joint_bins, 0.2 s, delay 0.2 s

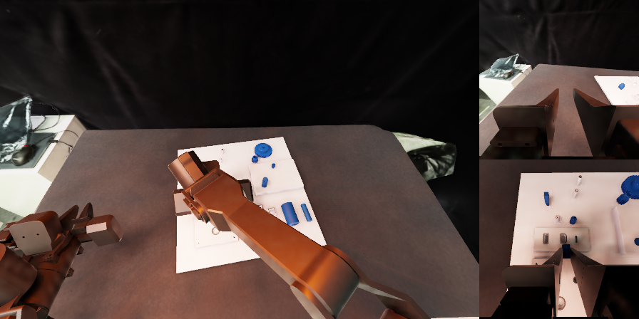R joints 40 120 89 -33 15 28, 411 36 52, 51 7 -86, 15 -99 0, 9. L joints 10 63 19 26 -1 0, 340 313 138, 93 18 -31, 19 -98 0, 23. Camera 164 -24 556, 59 -2 -81, -2 -100 1

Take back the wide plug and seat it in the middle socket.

127 132 133 126 128 127 5 128 128 128 128 128 128 68
